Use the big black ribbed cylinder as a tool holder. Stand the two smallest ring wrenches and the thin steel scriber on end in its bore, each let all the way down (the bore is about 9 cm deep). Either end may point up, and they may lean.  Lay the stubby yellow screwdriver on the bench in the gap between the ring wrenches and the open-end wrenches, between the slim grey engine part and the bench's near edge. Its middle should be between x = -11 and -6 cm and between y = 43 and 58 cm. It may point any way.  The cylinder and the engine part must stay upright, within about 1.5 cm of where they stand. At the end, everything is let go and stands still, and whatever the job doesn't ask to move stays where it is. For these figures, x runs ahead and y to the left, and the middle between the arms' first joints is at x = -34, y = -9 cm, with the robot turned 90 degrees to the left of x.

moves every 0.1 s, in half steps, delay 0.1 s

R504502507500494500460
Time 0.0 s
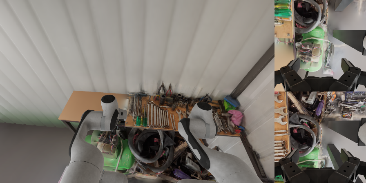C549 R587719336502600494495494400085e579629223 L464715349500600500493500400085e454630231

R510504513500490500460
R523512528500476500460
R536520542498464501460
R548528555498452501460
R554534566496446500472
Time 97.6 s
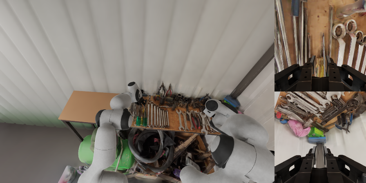C549 R668716398562564544442500582015e596625277 L517779441534594496593466489022e467668341

R499504505
R500502504
R500502504
R502502503
R502502503
R502502503
R502502503
R502502503
R502502503
R502502503
R502502503
R502502503
R502502503
R502502503 L501502502
R502502503 L504504502
R502500503 L505508501
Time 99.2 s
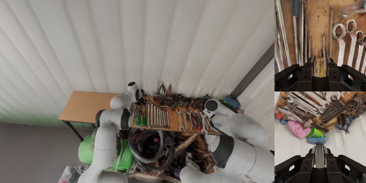C549 R667716398562565544442500582015e596625277 L517779441534594496593466489022e467668341

R503498505 L507512500
R502498503 L507516500
L506520499
L506524499
L505526497
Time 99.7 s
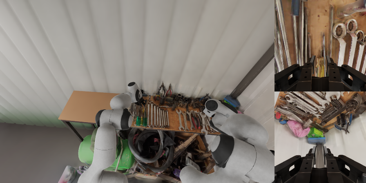C549 R668716399562565544442500582015e596626277 L517780441534594496594466489022e467668341

L505526497
L505526497
L506526499
L505526501
L505524501
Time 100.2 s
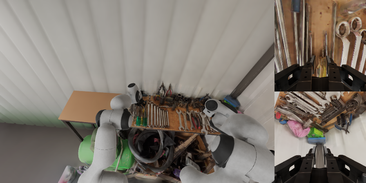C549 R668716399562565544442500582015e596626277 L517783440533594496594466490022e467669341

L506522503
L506518503
L506518503
L506518503
L506518503
L506518503
L506518503
L506518503
L506518503
L506518503501502502495
L508520502500502504495
L508520502502502508500
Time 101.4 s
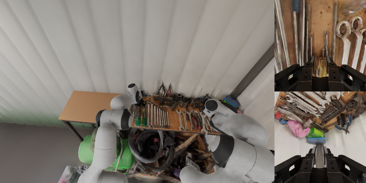C549 R668716399562565544442500582015e596626277 L517783440533594496594466490019e467669341

L504522502502502511500
L501522502501500509500
L499522503500498507500
L499522503499496505500
L499522503498496504500
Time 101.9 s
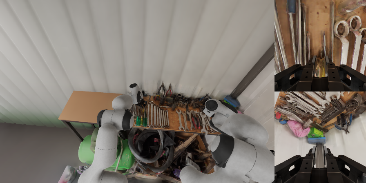C549 R668716399562565544442500582015e596626277 L518783440530595497594469487017e468669341

L498522501498496504500
L498522501498496504500
L498522501498496504500
L498522501498496504500
L498522501497496499500
L497522502498496492500
L497522502496496486500
L497522502495496480500
L497522502496496481500
L497522502495496484500
L498522501497498490500
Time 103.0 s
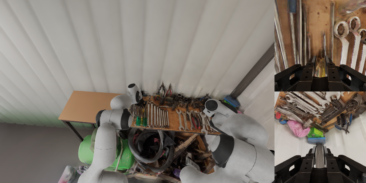C549 R668716399562565544442500582015e596626277 L518783440535594496593465488017e467670341

L498522501498498492500
L498522501498498492500
L498520501498498492500
L498520501498498492500
L497520499498500492500
L498512501499500494508
L499504503500498496508
L502500503498498497507
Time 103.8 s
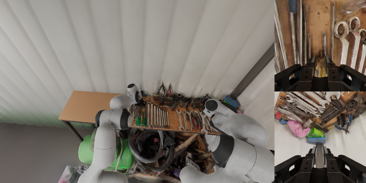C549 R668716399562565544442500582015e596626277 L518784440536593496592464488022e466670342

L501500506
L501498506
L501498506
L501498506
L501500506
L501500506
L500500504
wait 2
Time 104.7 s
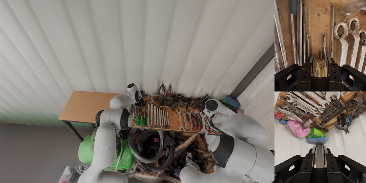C549 R668716399562565544442500582015e596626277 L518783441537593496592463489025e466670342

hold
hold
hold
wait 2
L503502498501502502494
L503504498502502503494
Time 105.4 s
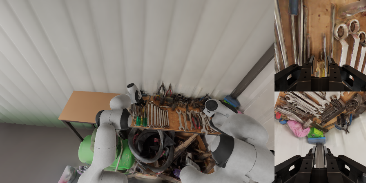C549 R668716399562565544442500582015e596626277 L518783441537593495592462490025e466671342

L505508497501502506495
L505510497502502508500
L503512498502500511500
L502518496502500511500
L501520495502498511500
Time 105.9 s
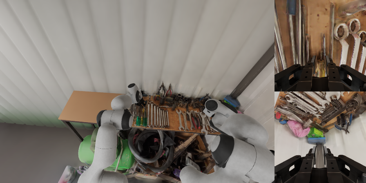C549 R668716399562565544442500582015e596626277 L518784441535593496593464489019e468671342

L501524495501498509500
L501526495500498507500
L501528495500498507500
L501526495500498507500
L501526495500498507500
L501526495500498507500
L501526495500496507500
L500526493499496505500
L500526493499496505500
L500526493499498505500
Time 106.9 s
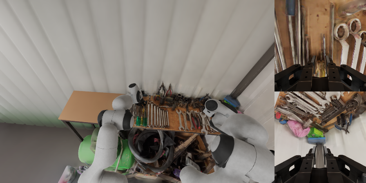C549 R668716399562565544442500582015e596626277 L519784441534594496593466488019e469671342

L500526493499498505500
L500526493499498505481
L500526493499498505481
L500526493500498504482
L500526493500498504483
L500526493500498504483
L500526493500498504490
L500526493500498504490
L500526493500498504490
L500526493500498504490
L500526493500498504490
L500526493500498504490
L500526493500498504490
L500526493500498504490
L500526493500498504490
L500526493500498504490
L500526493500498504490
L500526493500498504490
L500526493500498504514
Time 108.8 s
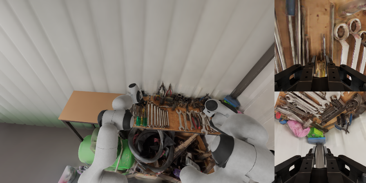C549 R668716399562565544442500582015e596626277 L519784441534594496593466488018e469671342

L502528492500498504505
L501528490500498504505
L499528491500496507500
L496524493501496506500
L496524493501496506500
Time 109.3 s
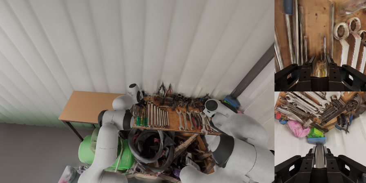C549 R668716399562565544442500582015e596626277 L519785441534594495593466488023e469672342

L496524493501496506500
L496524493501496506500
L496524493501496506500
L496524493501496506500
L496524493501496506500
L496524493501496506500
L496524493501496506478
L496524493501496506478
L496524493501496506480
L495522491501496506482
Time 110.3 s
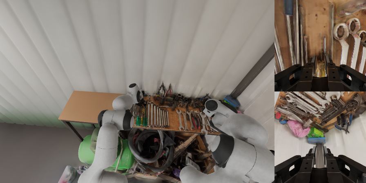C549 R668716399562565544442500582015e596626277 L519785441534594495593466488018e469672342

L497520490501496506482
L497520490500496504482
L495520491
L495520491
L495520491
L495520491
L495516491
L495512491
L496504493
L494494494
L495484496
L495474496
L495460499
L496448500
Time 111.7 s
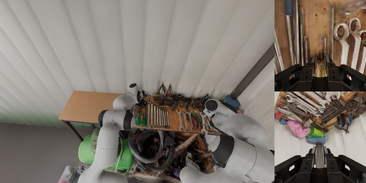C549 R668716399562565544442500582015e596626277 L519784441533594496593467487018e470671342

L496442500
L496444498
L496456493498496504490
L497468490498496504490
L496476489498496504490
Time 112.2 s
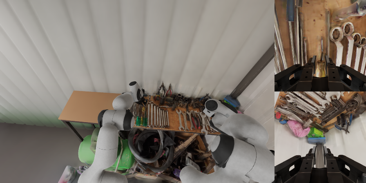C549 R668716399562565544442500582015e596626277 L519779443533594497593467487018e470670341

L496480489498496504490
L496480489498494504490
L496480489498494504490
L494482490
L494486490
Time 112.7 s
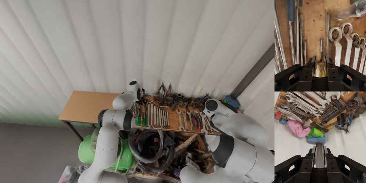C549 R668716399562565544442500582015e596626277 L520778443533594497594467488018e470669340

L494492490
L494498490
L496504493
L496506498
L498504504
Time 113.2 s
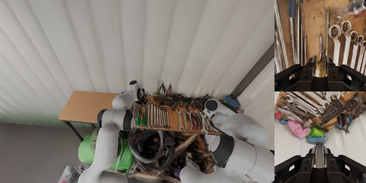C549 R668716398562565544442500582015e596626277 L519776441532595496594468490018e470666339

L499502505
L500500507
L501500506
L501500506
L501500506
L501500506
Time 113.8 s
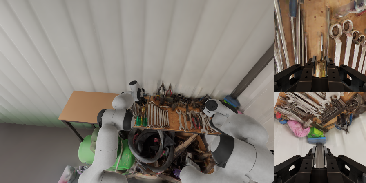C549 R668716398562565544442500582015e596626277 L518776441531595496594469489018e470666339

L502502503
L502502503
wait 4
L507494500
L511486498
L526466492
L539448484
L559444470500502504490
L573446458500502507490
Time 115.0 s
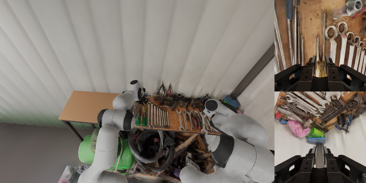C549 R668716398562565544442500582015e596626277 L522773441532595497594468490018e471665338

L565460453498502508490
L566478446497502511490
L562490443496502514490
L565498444497500515490
L547498454499500514490
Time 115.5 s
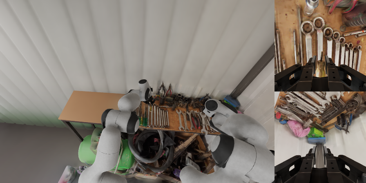C549 R668716398562565544442500582015e596626277 L538767436527596498596473489018e478662335

L550498455499500514490
L551496457499500514490
L559494454500500516490
L548494463501500513490
L554492462501500513490
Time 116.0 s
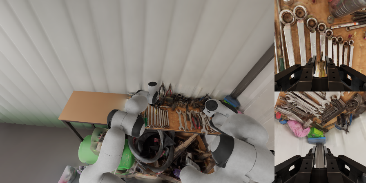C549 R668716398562565544442500582015e596626277 L551768428520598498597480489018e486662332

L557492463499500514490
L566492462500500516490
L552494470498502513490
L557498471499502514490
L560502472499500514490
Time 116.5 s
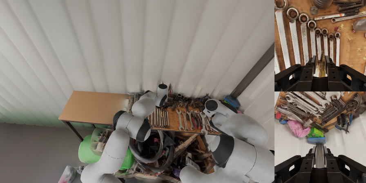C549 R668716398562565544442500582015e596626277 L564766420513599500599487488018e493662328

L570508469498500517490
L558508476498500513490
L565514476498500513490
L566518478500500512490
L568520477499500514490
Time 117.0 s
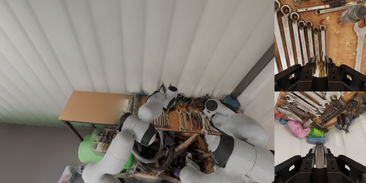C549 R668716398562565544442500582015e596626277 L576766414506600500599494489018e501666325

L573532474500500512490
L574544476499502510490
L559544482500502507490
L547548489
L535546493
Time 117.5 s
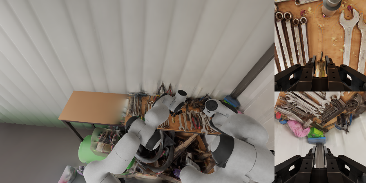C549 R668716398562565544442500582015e596626277 L590772407501600500599499488018e509675324

L528540496
L518536499
L511532498
L506528499
L502524499
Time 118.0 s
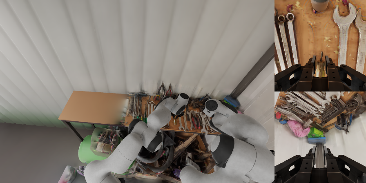C549 R668716398562565544442500582015e596626277 L595779406501600500599499488018e512683324

L502522499
L502522499
L502518499
L503518501
L503516501
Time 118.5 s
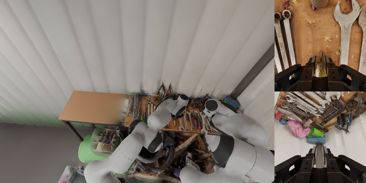C549 R668716398562565544442500582015e596626277 L595782405501600500599499488018e513685324

L504512502
L502510503
L502506503
L502506503
L501504502
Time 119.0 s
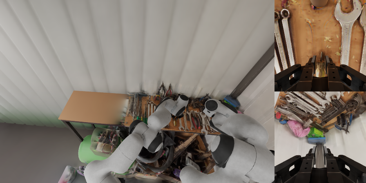C549 R668716398562565544442500582015e596626277 L595783405500600500599500488018e513687325

L501504502
L503504501
L502504499
hold
hold
hold
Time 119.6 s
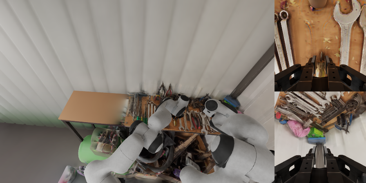C549 R668716398562565544442500582015e596626277 L595784406500600501599500488018e513688324

hold
hold
hold
hold
L499500498499500498514
L499500498499500498510
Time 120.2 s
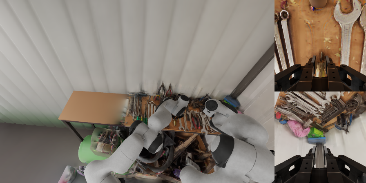C549 R668716398562565544442500582015e596626277 L595784406499600500599501488018e513688324

L499500498499500498510
hold
L499494498
L499488498
L499472498
L498456497
L491426492
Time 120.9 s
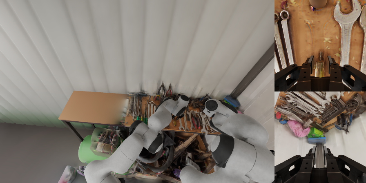C549 R668716398562565544442500582015e596626277 L595783406500600501599501488028e513687324

L481402483
L470384471
L459376461
L458396459
L459420461
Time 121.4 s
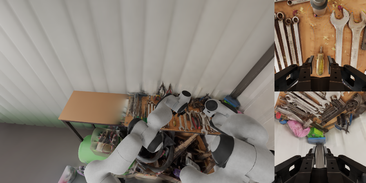C549 R668716398562565544442500582015e596626277 L594767406501600502599500488028e511677322

L467454466
L477482472
L484496479
L490502483
L492498486
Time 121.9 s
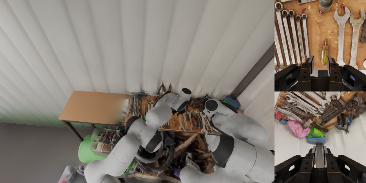C549 R668716398562565544442500582015e596626277 L591759403499600501599501488028e508667319

L496494489
L495492491
L497492495
L499494498
hold
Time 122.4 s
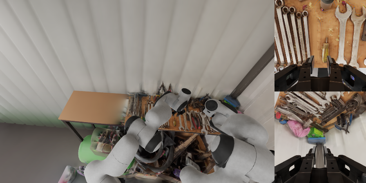C549 R668716398562565544442500582015e596626277 L590759401499600500599501489028e508666319

hold
L503504501
L503504501
L503502501
hold
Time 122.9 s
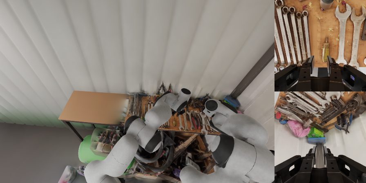C549 R668716398562565544442500582015e596626277 L589759401500600500599500488028e507665319

hold
hold
hold
hold
hold
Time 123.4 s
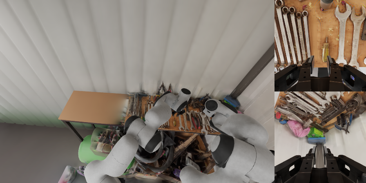C549 R668716398562565544442500582015e596626277 L590759401500600500599500488028e507665319

hold
hold
hold
hold
hold
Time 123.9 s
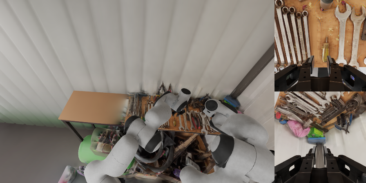C549 R668716398562565544442500582015e596626277 L590759401500600500599500488028e507665319

hold
hold
hold
hold
hold
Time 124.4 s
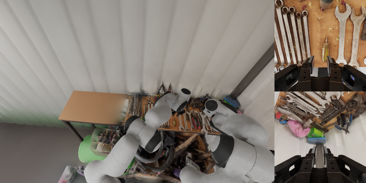C549 R668716398562565544442500582015e596626277 L590759401500600500599500488028e507665319

done
